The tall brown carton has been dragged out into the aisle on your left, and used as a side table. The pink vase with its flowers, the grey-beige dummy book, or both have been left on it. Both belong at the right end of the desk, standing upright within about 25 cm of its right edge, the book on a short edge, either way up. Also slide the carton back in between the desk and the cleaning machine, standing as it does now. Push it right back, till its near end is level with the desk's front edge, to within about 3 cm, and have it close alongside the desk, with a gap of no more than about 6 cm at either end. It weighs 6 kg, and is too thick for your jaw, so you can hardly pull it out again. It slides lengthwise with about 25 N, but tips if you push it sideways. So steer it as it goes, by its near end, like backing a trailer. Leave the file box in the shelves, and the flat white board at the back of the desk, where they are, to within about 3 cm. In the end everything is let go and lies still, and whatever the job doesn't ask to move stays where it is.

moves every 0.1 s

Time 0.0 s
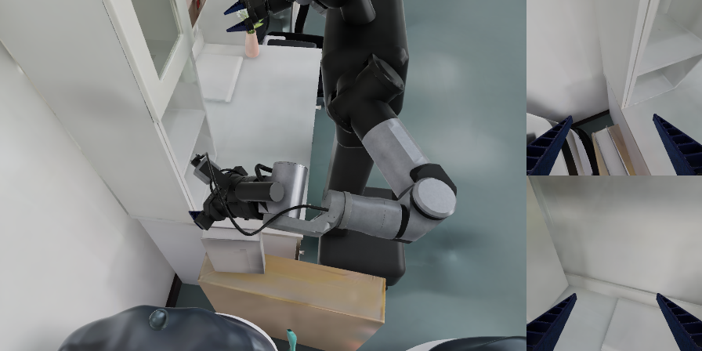C555 R460681549405527487485498599104e582692554 L457683368430557543551498586104e571648336

L508509497497495495500
L516518494494491489500
L529530491490487480490
L537540486487483474490
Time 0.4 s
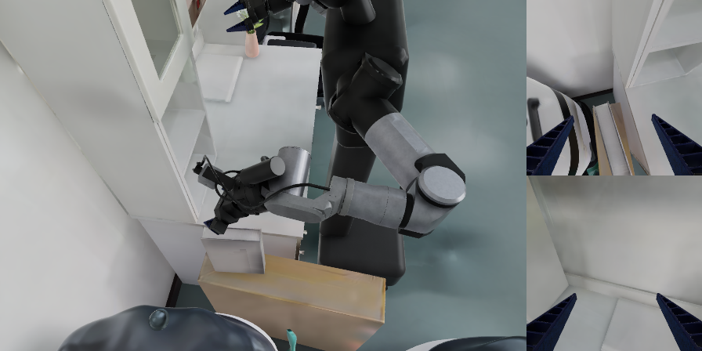C555 R460681549405527487485498599104e582692554 L466692364438575524534497594098e571640336

L539541487488483473486
L538539488492484474491
L530529493495488482495
L523520499497491490500
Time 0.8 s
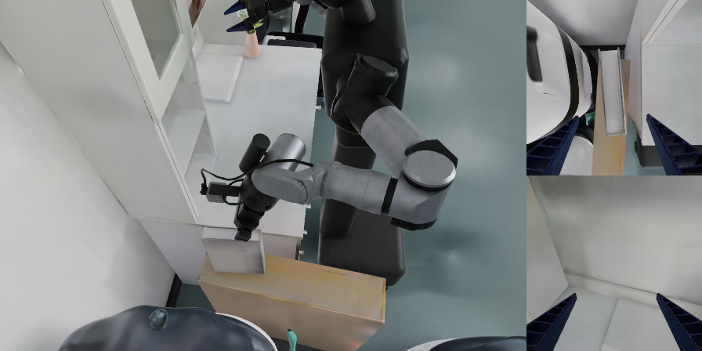C555 R460681549405527487485498599104e582692554 L478705360459591506514500599087e565630335

L513510502499495496500
L505503501
hold
hold
L496512500
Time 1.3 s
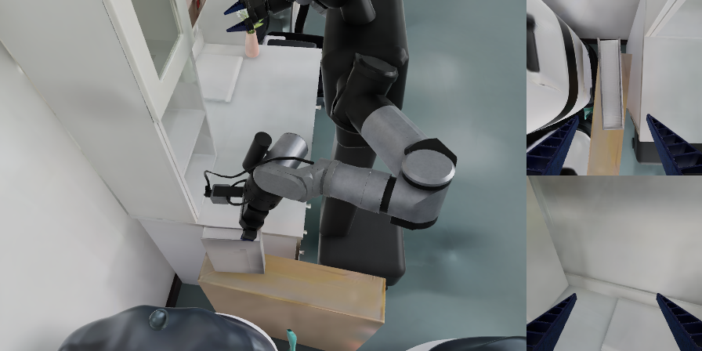C555 R460681549405527487485498599104e582692554 L480708360462592504510500600087e564629335

L492523500
L489535500500499499500
L485542499500498499500
L486541500
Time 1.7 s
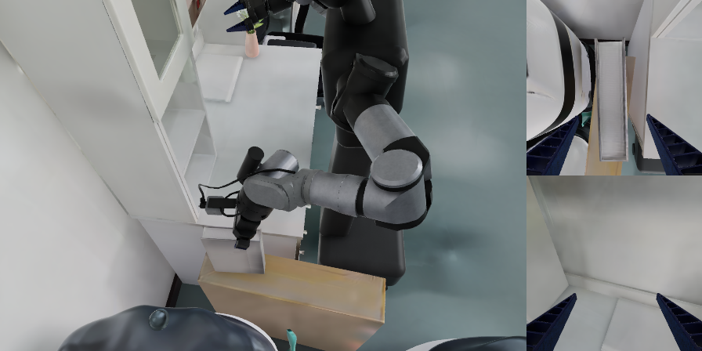C555 R460681549405527487485498599104e582692554 L475722360462592503508500600087e553627335

L487538500500499499500
L490529500500499499490
L493522499500500499490
L495511499500500500460
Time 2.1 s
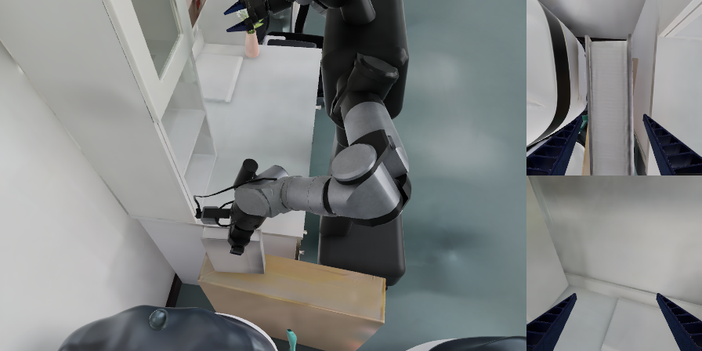C555 R460681549405527487485498599104e582692554 L471733361463593503507500600072e541625336

L499504499499500500460
L499500500500500500460
L500500501500500500460
L499499500500500500464
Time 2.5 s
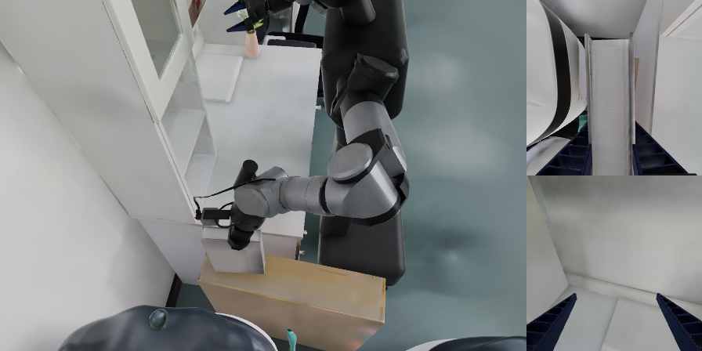C555 R460681549405527487485498599104e582692554 L471733360463593503507500600037e540625336

L499500500500500500464
L499500500500500500464
hold
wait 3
R504503493490499498500 L500488500
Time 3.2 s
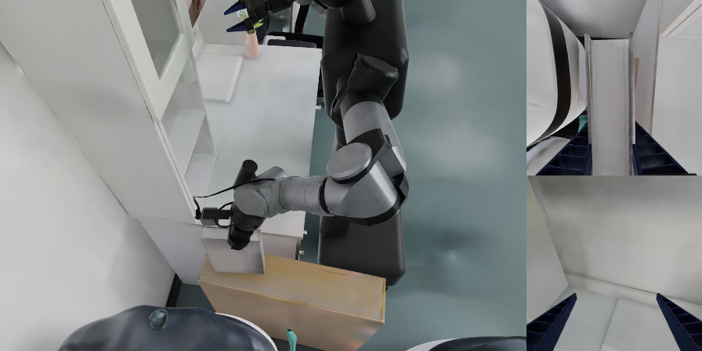C555 R460681549405527485485501599104e583692554 L471733360463593502507500600037e541625336

R509506486481498495500 L500476500
R515512478469497491500 L498461501
R518514471459496488500 L497452502
R519517468455496481495 L496447504
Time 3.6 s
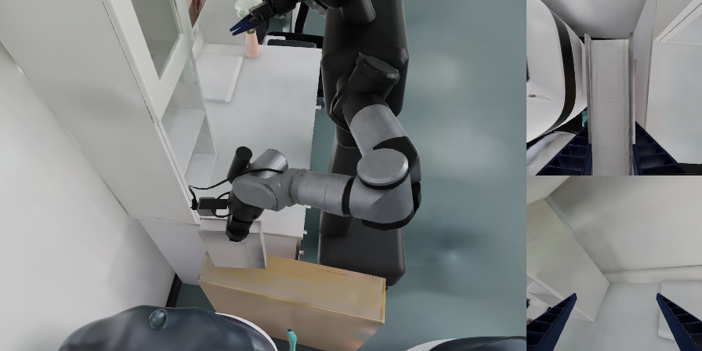C555 R466685537411529466484551585103e584694552 L472717360464593502507500600037e549627335

R519517467454495476495 L496447505500502502490
R518515465456495472494 L498462529500515500490
R517516464458496469500 L498478552500527498490
R517516463462496465494 L500490567499534497490
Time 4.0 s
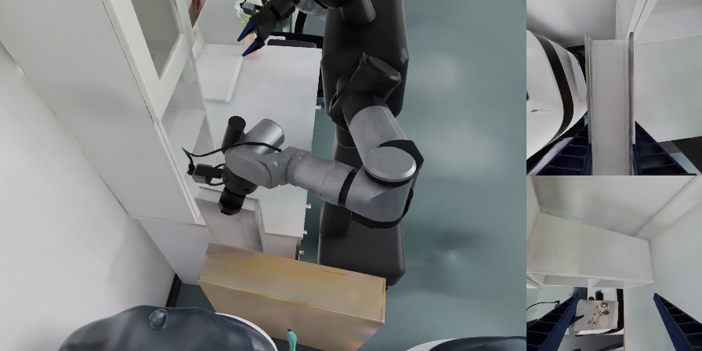C555 R474691523425532443507591541097e581693553 L471705371467594510527499596037e548626335

R517517463464495462500 L500496568498535498490
R517517462468496459494 L503500569498535498490
R518518462471497456500 L506501568498535497490
R519517462476498454495 L509500568499533498490
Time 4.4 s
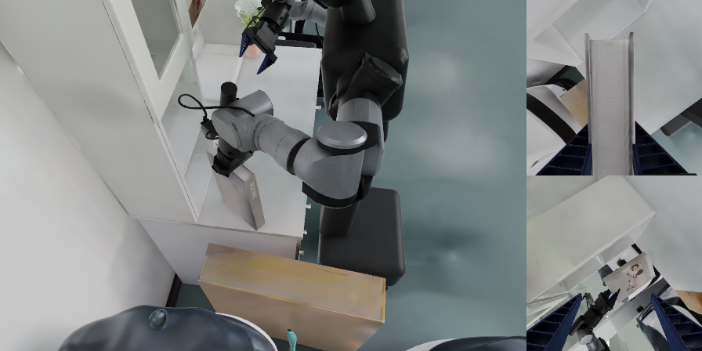C555 R482698505453538420568573494089e574691558 L473704403480595523575500566037e526617343

R519517462479498452500 L510499566500531500490
R517516464485499454500 L514499566501530501490
R516516466490499457500 L517499567502529501490
R513510475494499469500 L520499566503528501490
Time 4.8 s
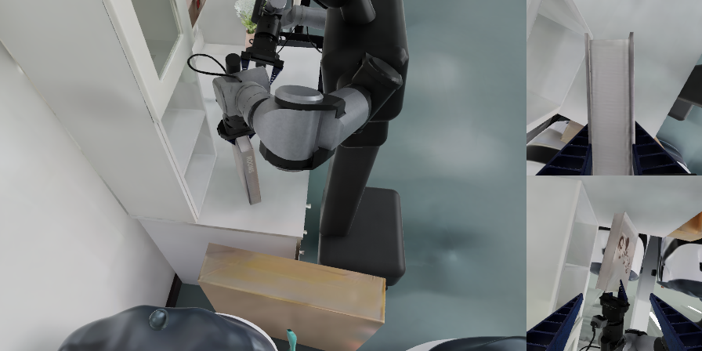C555 R489704491480542411598515485087e567689560 L478704431491595531596500528037e509610357

R509507483496499478500 L520500565504528501490
R504504492498499489500 L518501559503525500490
R501502497 L515501554503522500490
L511500541503517500490
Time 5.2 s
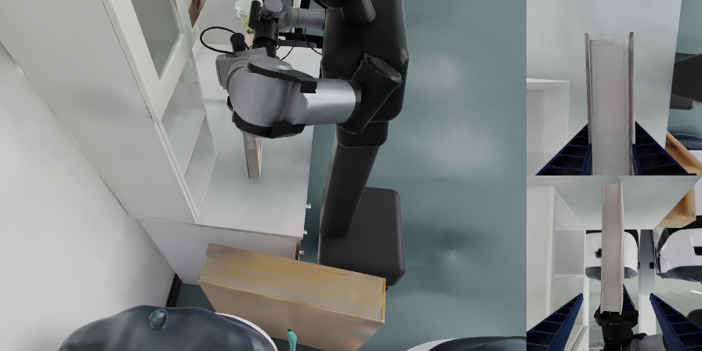C555 R491706488487542410599500485087e564689561 L485704454503593536600500492037e498608373

L508500529502512500490
L503500514501505500490
L501499505
hold
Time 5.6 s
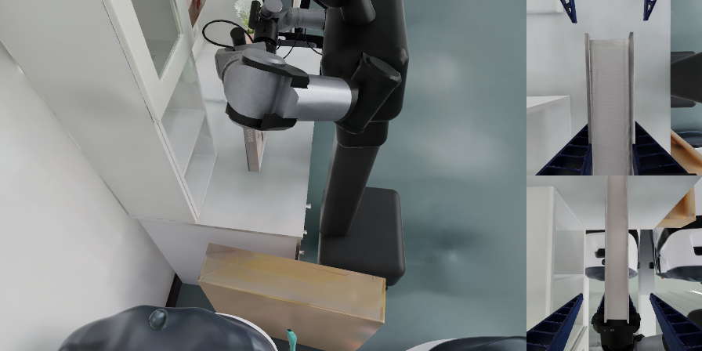C555 R491706488487542410599500485087e564689560 L487704460505593537599501485037e495609378

hold
R499505490
R497509479
R497512467
R496515461
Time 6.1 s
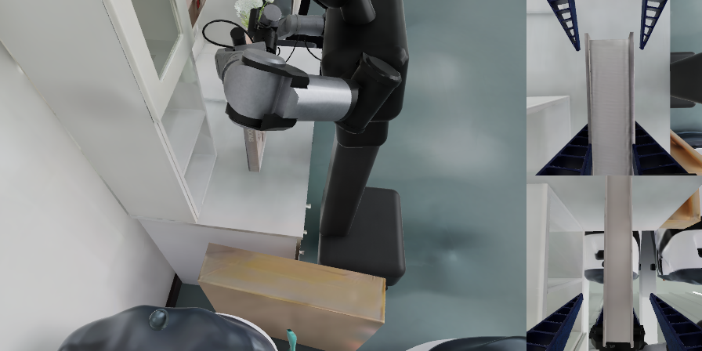C555 R489710479486543411599500485087e562692557 L487704460505593537599501485037e495609378

R496515461500500500495
R496513465500500500495
R498509473499499500491
R498507479499499500493
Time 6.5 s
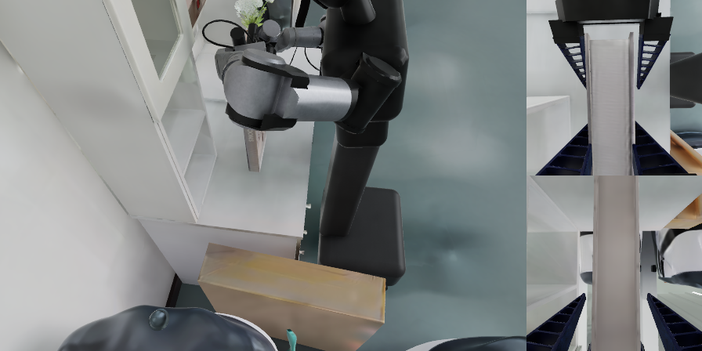C555 R488716466487542410599500485078e559696551 L487704460505593537599501485037e495609378

R498505489500500500460
R500501496500500500460
R500500500500500500460
R500499500500500500460
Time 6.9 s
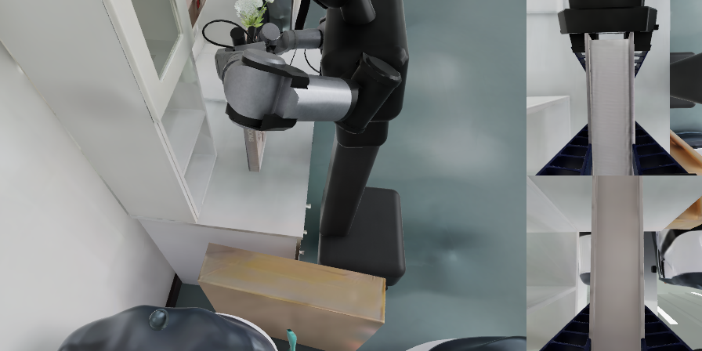C555 R488716464487542410599500486038e558697550 L487704460505593537599500485037e495609378

R500499500500500500463
R500499500500500500463
R500499500500500500463
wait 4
L500500500500500500540
L500500500500500500540
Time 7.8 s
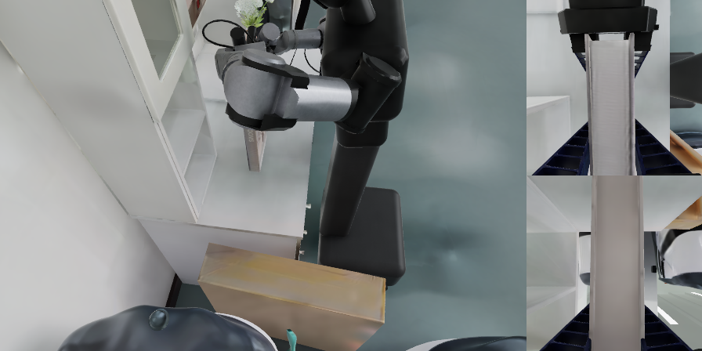C555 R488716464487543410599500486038e558697550 L487704460505593537599500485052e495609378

L500500500499500500534
L500500500499500500515
hold
hold
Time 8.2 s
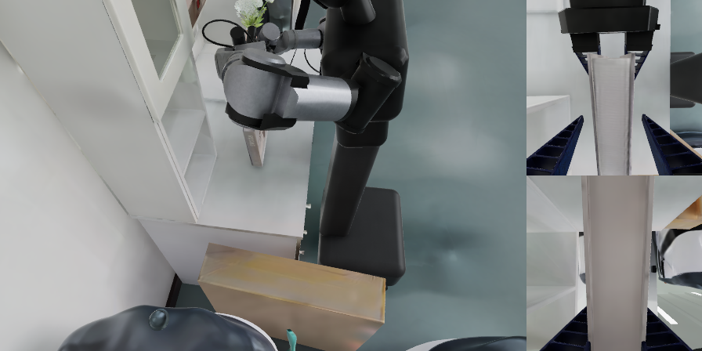C555 R488716464487542410599500486038e559697550 L487704460505593537599500485076e495608378

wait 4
L499489495
L499477490
R504500511500503500490 L496463486
R508500523500506500490 L496456483
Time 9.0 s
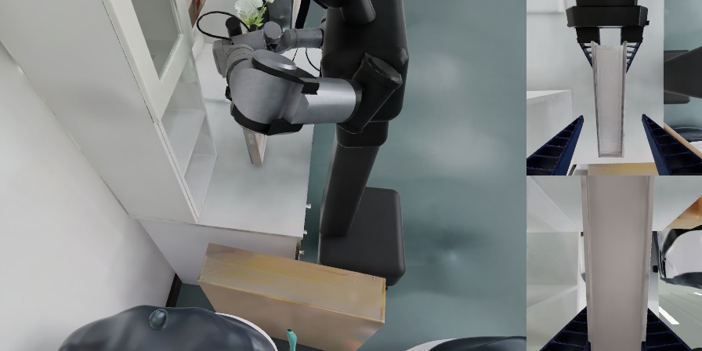C555 R489716467484542411599500483038e562696551 L487693455506593536599499485076e500606372

R515501541500510499490 L496455476502496499500
R519501553500513500490 L499458468503492498500
R522502562500515500490 L504479451504483494500
R523501564500516499490 L510498440505475490500
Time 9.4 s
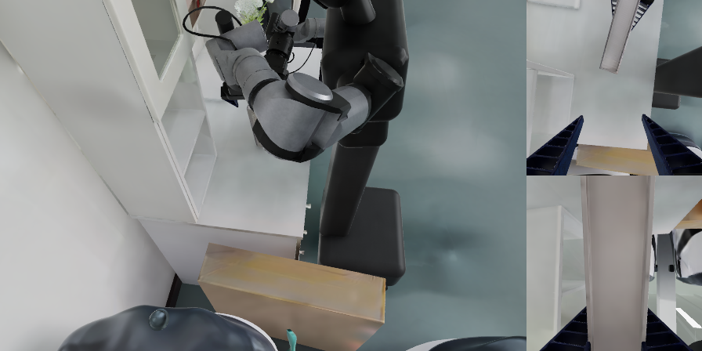C555 R495716486470541414595501468038e580692555 L486680442505591541600496498076e511606358

R523501567500516498490 L516512433505471487500
R524501567500516499490 L518515434505470487500
R524502569501517499490 L521517435504468485492
R524502568500517498490 L523518437504467485492
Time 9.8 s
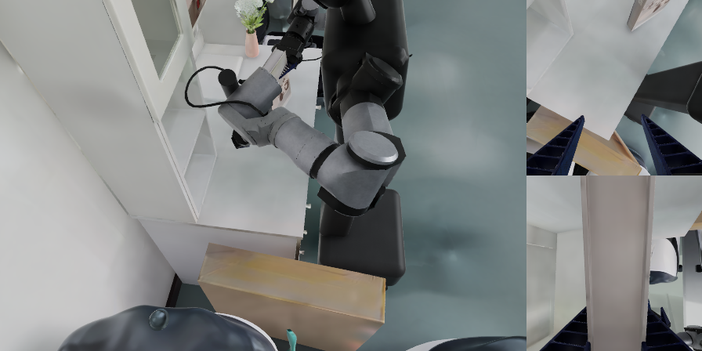C555 R504715513452542423585501447038e601683554 L493685415502587548588476540074e537620338

R524501568500517499490 L527521439504465485487
R524502568500517499490 L531523440504463484491
R524502568500517499490 L536525445503461483487
R525501568499517499490 L538527447502459483491
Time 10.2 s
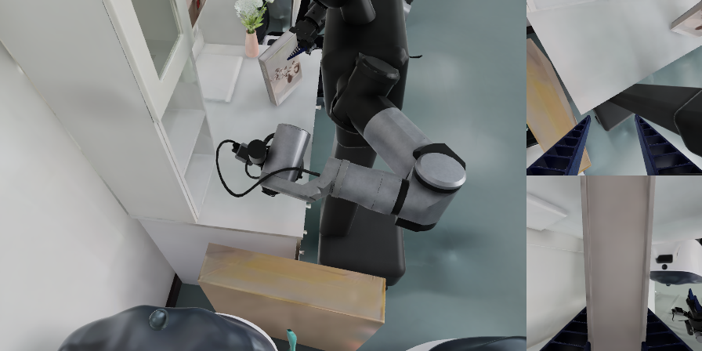C555 R514715544434542438569501427038e611677550 L507695387492585552541455579056e572632337

R525501568499517499490 L543530452501457483488
R525501568500517499490 L546532455501456483491
R525501568500516499490 L549533461501455483487
R525500568499516499490 L551535464500453483491
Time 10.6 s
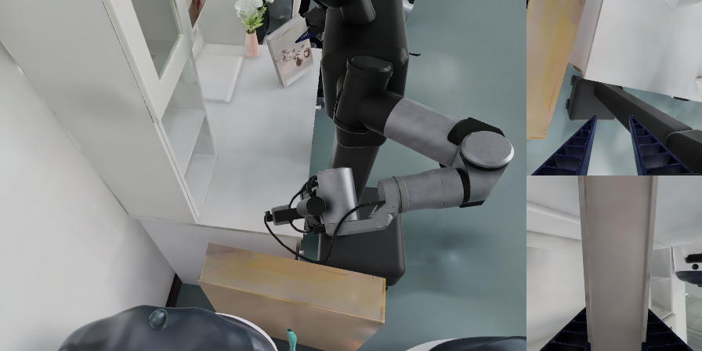C555 R522715568423542452553501415038e613675551 L523706371483587546483452586043e595633349

R522502562499515499490 L553537468500453483487
R519504555500513500490 L554538471501452483491
R511515532500508500490 L555539474501452484488
R504525513500504500490 L555540476501452485492
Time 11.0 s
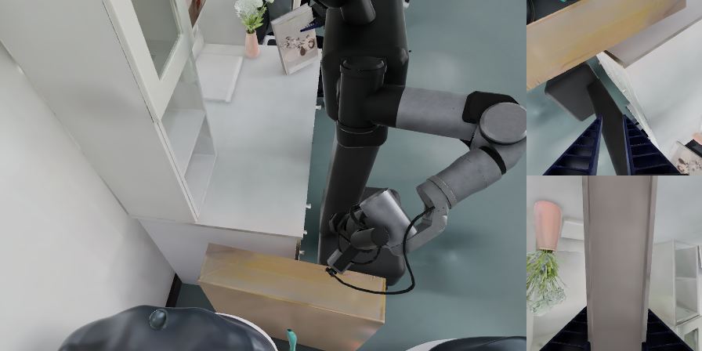C555 R529717590415541467537502407038e608674556 L546724357476593529417465543026e609631366

R502528502 L555541478502452486487
R503526498498500497490 L555542479503452487491
R502513498 L555543481503452488489
R502506498 L556544482503452489493
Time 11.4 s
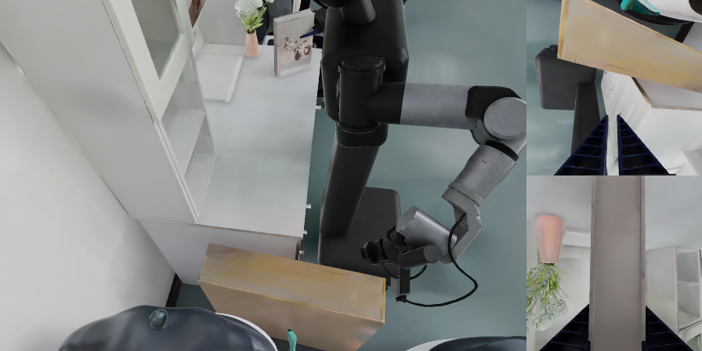C555 R529724590415542467536500407038e605677556 L566739349477596518403480484013e614633375

R502503499 L554544484503453490493
R501503499 L554545484503453491500
R501502499 L554546485504453492495
R501501499 L554546485504453492500
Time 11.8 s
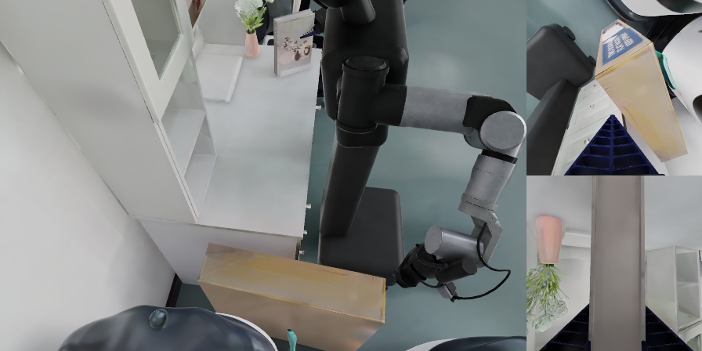C555 R530724590416542467537500407038e605677557 L590759340482598507441495419000e616643378

L546545487501461491500
L539545490500470490500
L522537496499486490500
L510529499498500490500
